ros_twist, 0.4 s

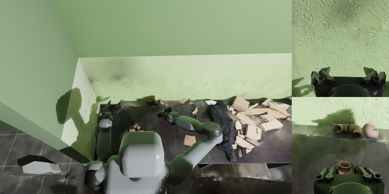R 582 -190 83, 50 32 -80, 27 -94 -21, 34. L 653 219 219, 95 -13 -28, -14 -99 -1, 89. Camera -87 -47 1479, 53 -1 -85, -2 -100 1

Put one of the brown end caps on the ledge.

right_twist: {linear: {x: 0.153, y: -0.253, z: -0.011}, angular: {x: 0.00, y: -0.11, z: -0.60}}
right_gripper: {position: 0.023}
left_twist: {linear: {x: 0.000, y: 0.000, z: 0.000}, angular: {x: 0.00, y: 0.00, z: 0.00}}
left_gripper: {position: 0.089}
